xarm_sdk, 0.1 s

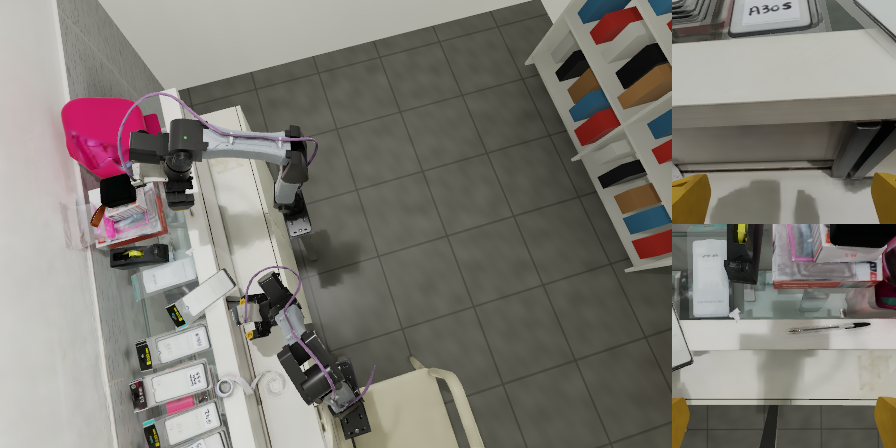R 272 -355 502, 46 -1 -89, 0 -100 1, 93. L 236 4 215, 83 3 -56, 0 -100 -7, 77. Camera -32 80 1418, -7 -23 -97, -96 29 0
right.set_servo_cartesian([272.3, -354.8, 502.4, 179.4, -27.5, 0.3])
right.set_gripper_position(850)
left.set_servo_cartesian([236.2, 3.7, 215.4, -173.3, -56.0, -5.8])
left.set_gripper_position(708)

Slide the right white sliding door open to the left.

left.set_servo_cartesian([243.6, -24.2, 203.2, -176.6, -61.2, -2.3])
left.set_gripper_position(634)
